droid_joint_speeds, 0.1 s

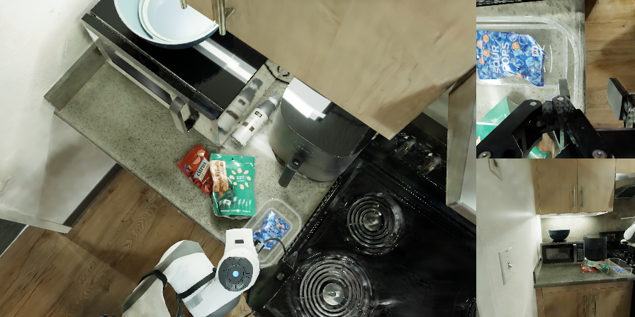R joints -55 14 8 -136 1 157 -100, 374 -393 113, 11 -8 -99, -79 59 -13, 40. Camera 336 -369 1373, 25 1 -97, 7 -100 0

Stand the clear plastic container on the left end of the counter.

[0.03, 0.21, -0.03, 0.04, -0.04, 0.18, 0.03, 0.55]
